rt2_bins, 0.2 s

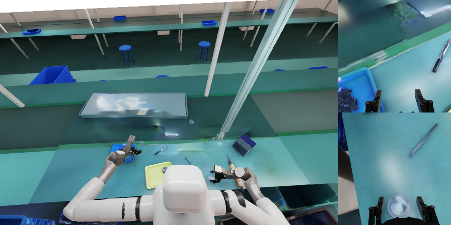R 224 -283 51, 18 60 -78, 96 -29 0, 62. L 458 320 131, 58 -29 -77, -44 -90 0, 63. Camera -92 43 1219, 66 -2 -75, -6 -100 -3

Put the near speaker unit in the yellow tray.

0 126 128 127 128 129 131 32 128 128 128 128 128 128 27
